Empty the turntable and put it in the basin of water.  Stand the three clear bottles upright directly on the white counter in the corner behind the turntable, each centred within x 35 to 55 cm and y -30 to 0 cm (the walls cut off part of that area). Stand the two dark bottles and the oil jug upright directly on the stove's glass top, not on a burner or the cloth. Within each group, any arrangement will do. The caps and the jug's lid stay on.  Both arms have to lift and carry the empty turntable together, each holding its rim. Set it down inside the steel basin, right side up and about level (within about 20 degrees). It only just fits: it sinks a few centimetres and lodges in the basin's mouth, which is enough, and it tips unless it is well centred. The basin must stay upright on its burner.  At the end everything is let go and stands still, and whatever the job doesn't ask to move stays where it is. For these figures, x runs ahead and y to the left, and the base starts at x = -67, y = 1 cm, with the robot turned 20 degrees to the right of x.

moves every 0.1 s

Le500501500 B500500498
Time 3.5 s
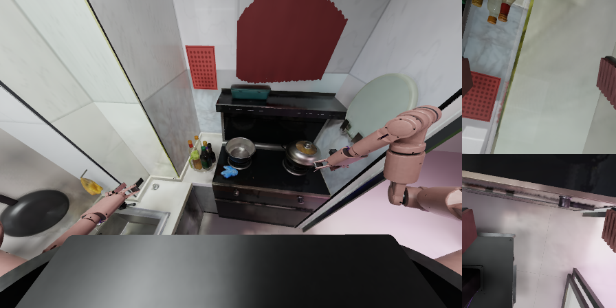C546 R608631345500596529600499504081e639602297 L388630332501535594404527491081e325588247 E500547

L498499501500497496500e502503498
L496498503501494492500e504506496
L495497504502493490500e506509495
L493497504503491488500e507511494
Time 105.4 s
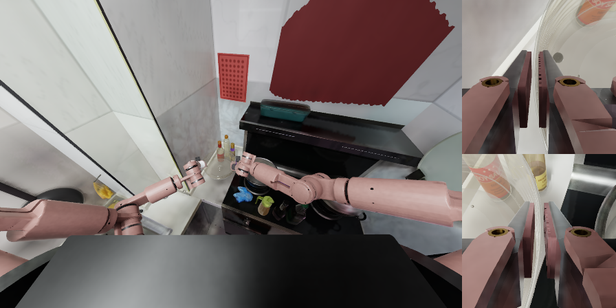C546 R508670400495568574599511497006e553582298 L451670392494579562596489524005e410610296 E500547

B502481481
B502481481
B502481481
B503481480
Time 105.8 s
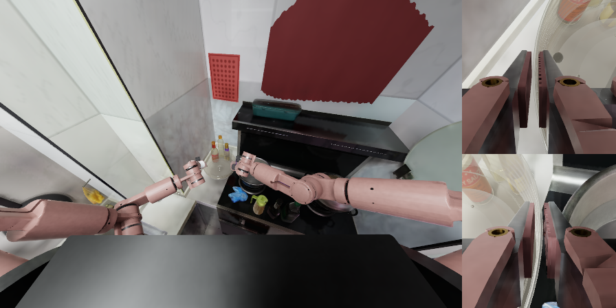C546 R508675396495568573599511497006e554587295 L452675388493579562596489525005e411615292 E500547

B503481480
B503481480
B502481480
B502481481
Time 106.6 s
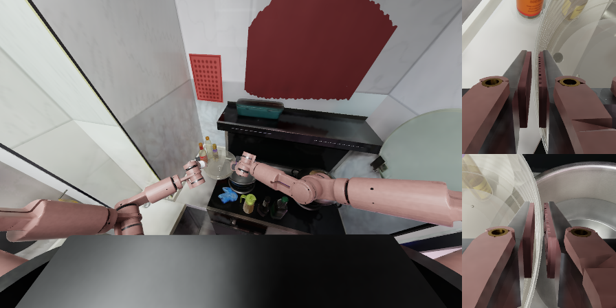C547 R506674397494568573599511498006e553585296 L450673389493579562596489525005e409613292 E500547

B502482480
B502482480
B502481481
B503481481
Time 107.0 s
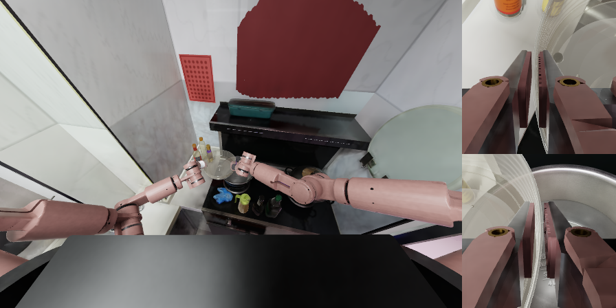C546 R504677401494568573599511498006e551589301 L448677393493579561596489526005e408617296 E500547

B503481481
B503481480
B502481480
B502481480
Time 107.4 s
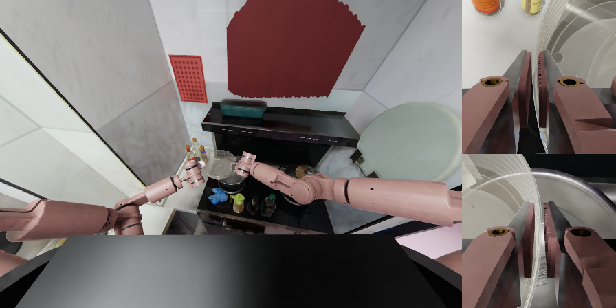C547 R506675395495568574599511497006e551586293 L449674387494579562596489524005e408614291 E500547

B502481480
B503482480
B503482481
B503482481
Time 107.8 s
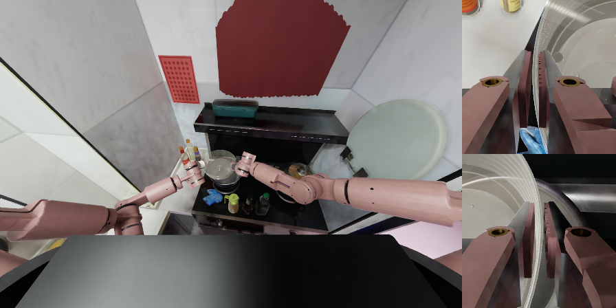C546 R508674399495568573599511497006e554585297 L452673391494579562596489525005e411613294 E500547

B502486486
B502491491
hold
hold
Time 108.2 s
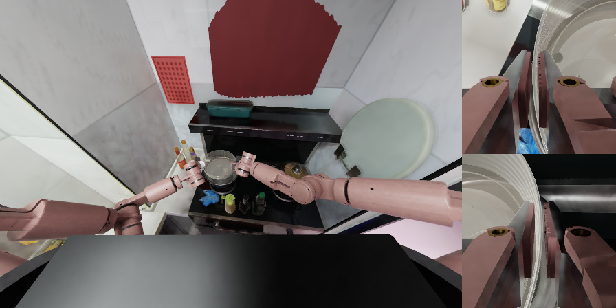C547 R506677395494568573599511498006e552589294 L449677386493579561596489526005e409617289 E500547

hold
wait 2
R501505500 L501505500
R502509500 L502509500
R503512501 L502511501
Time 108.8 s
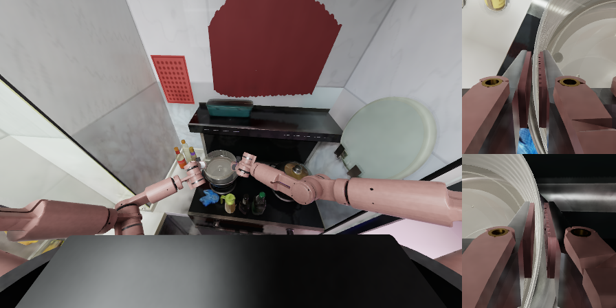C546 R503677399495568574599511497006e548588298 L447677391494579562596489524005e405616295 E500547

R502510501 L502509501
R501510501 L502509501
R502508500 L502508500
R501507500 L502507500
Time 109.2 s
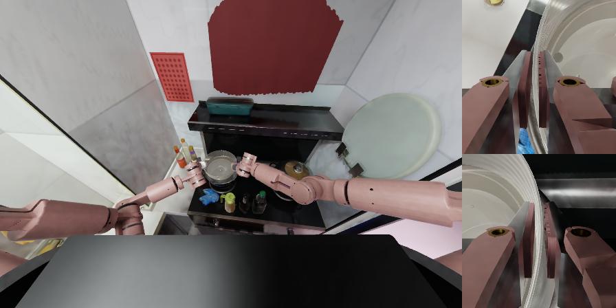C546 R504672397494568573599511497006e549583295 L448672389493579561596489525005e406610292 E500547

R501506500 L501506500
R501506501 L501506501
R501506501 L501506501
R501506500 L501504501
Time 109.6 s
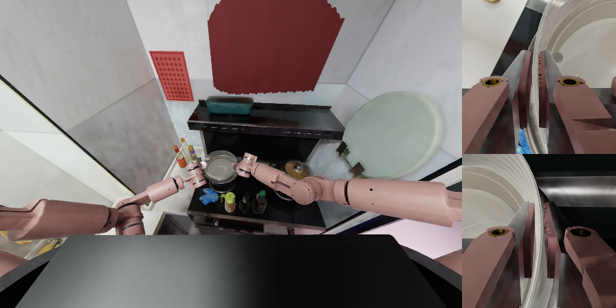C546 R505673397494568573599511498006e550583295 L448672389493579562596489525005e407610292 E500547

R501505500 L501505500
R501504500 L501504500
R500504500 L501504500
R500504500 L501504500
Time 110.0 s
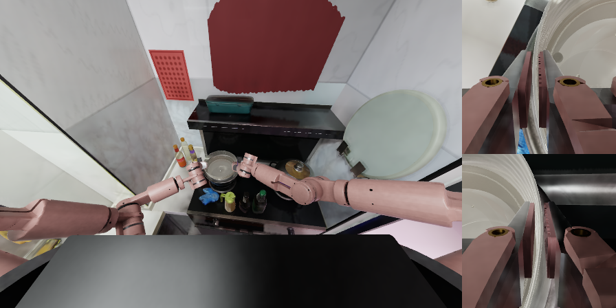C546 R509676398494568573599511497006e553587296 L452676390494579562596489525005e411613294 E500547

R501504501 L501503500
R501504501 L500503501
R500503500 L501503501
R500502500 L501502500
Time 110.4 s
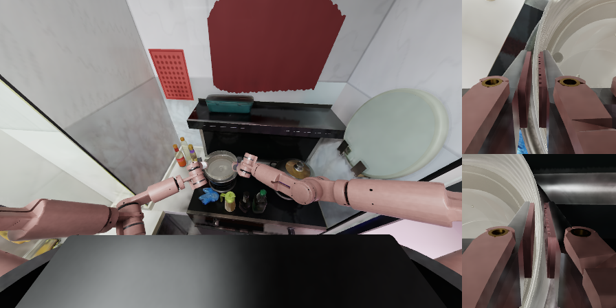C546 R509676399494568574599511497006e553587297 L453676391493579562596489525005e411613294 E500547

R501503500 L501503500
R500503500 L500503500
R500503500 L500502500
R500504500 L501503500
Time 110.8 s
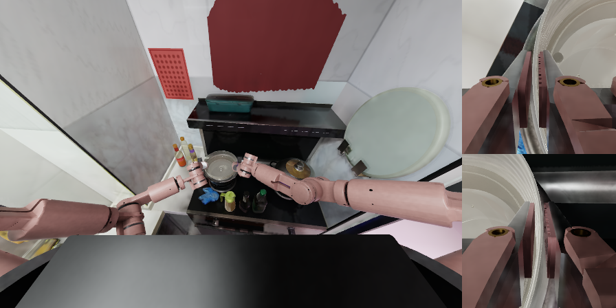C546 R510677397495568574599511497006e553587294 L453677389494579562596489524005e411613293 E500547

R500503500 L501503500
R501503501 L500503500
R501503501 L500503500
R500502500 L500502501
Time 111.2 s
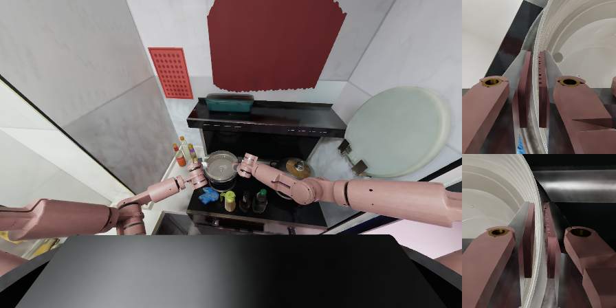C546 R510677397495568574599511497006e553587294 L453677389494579562596489524005e411613293 E500547

hold
hold
hold
R500501500500500500521 L500501500500500500522
R500500500500500500521 L500501500500500500522
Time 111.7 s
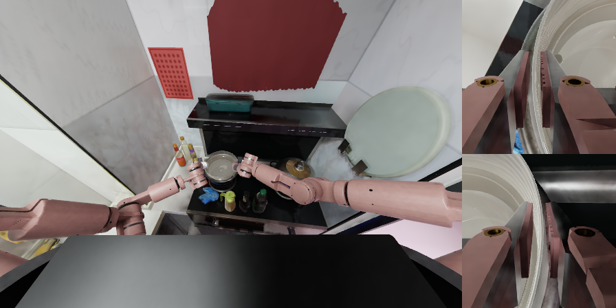C546 R510677397495568574599511497016e553587294 L453677389494578562596488524015e411613293 E500547

R500500500500500500516 L500500500500501500517
hold
hold
hold
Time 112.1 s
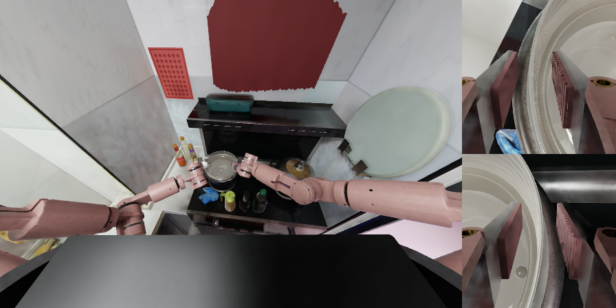C546 R510677397495568574599511497025e553587294 L454676389494578562596488524025e411613293 E500547

hold
R500495500 L500495499
R500489499 L500489499
R500484499 L500484499
R500484500 L500484499
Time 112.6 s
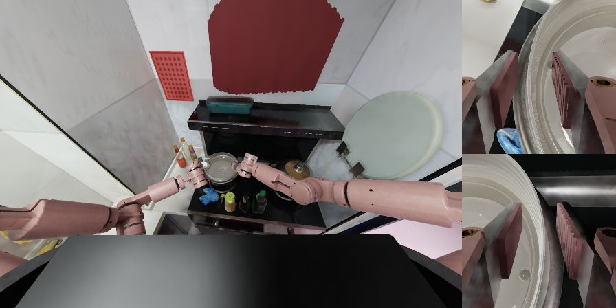C546 R505672397494567574599511497025e550583295 L450672389494578562596488524025e408609293 E500547

R500485500 L500485500
R500485499 L500485500
R500486499 L500486499
R500487497 L500486496
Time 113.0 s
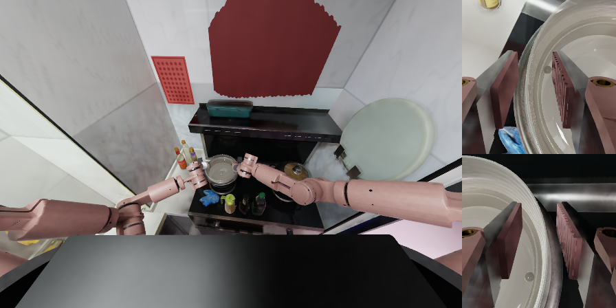C547 R508680395494567574599511498025e553591293 L452679387494578562596488525025e411616290 E500547

R500487494 L500487494
R500486492 L500486493
R500486492 L500486492
R500488491e507532468 L500488493
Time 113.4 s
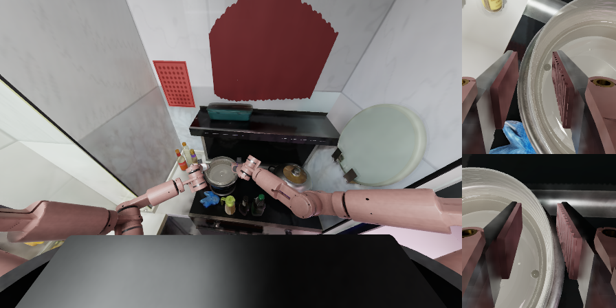C546 R510674391494567574600510499025e555592284 L456675382494578562596488524025e413613286 E500547

R503492489e511523481 L500488493
R500490494 L501489494
R500495497 L501495497
hold
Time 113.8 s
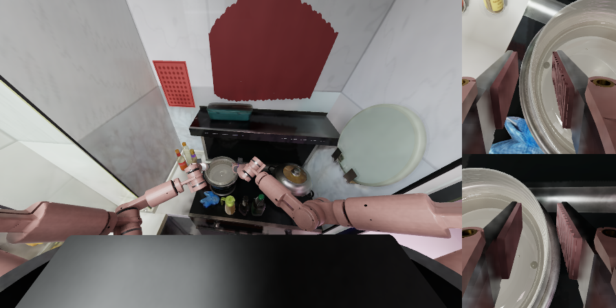C546 R511672388495567574599511497025e557598278 L456671380494578562596488524025e413614285 E500547

hold
hold
hold
hold
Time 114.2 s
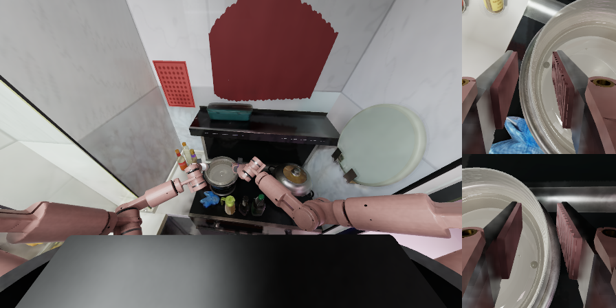C546 R511672388495567574599511497025e557598278 L456671380494578562596488524025e413614285 E500547

hold
hold
hold
hold
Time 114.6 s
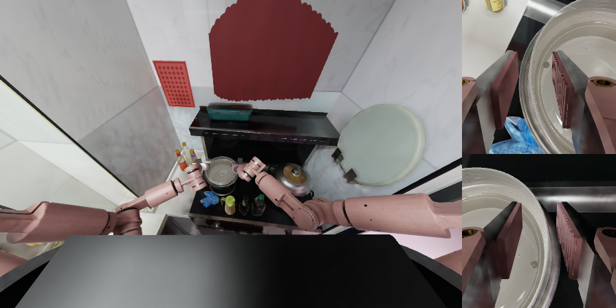C546 R511672388495567574599511497025e557598278 L456671380494578562596488524025e413614285 E500547

hold
hold
hold
hold
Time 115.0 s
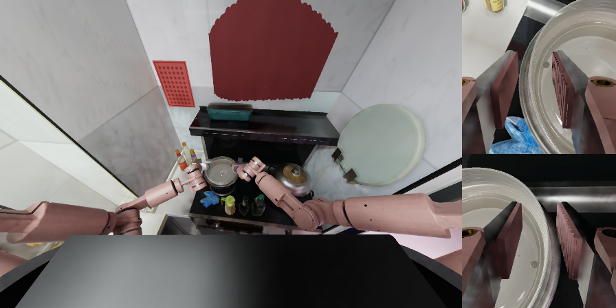C546 R511672388495567574599511497025e557598278 L456671380494578562596488524025e413614285 E500547

done
